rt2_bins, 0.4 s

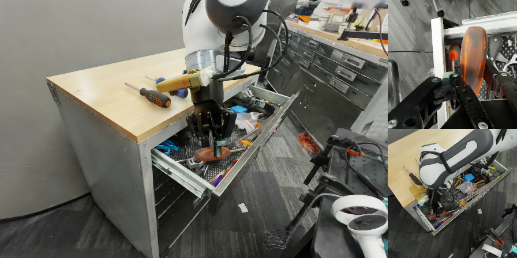R 450 316 -41, -45 32 -83, 87 -1 -48, 28. Camera 293 609 253, 48 -66 -58, -77 -63 7

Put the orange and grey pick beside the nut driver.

0 127 129 163 100 91 151 255
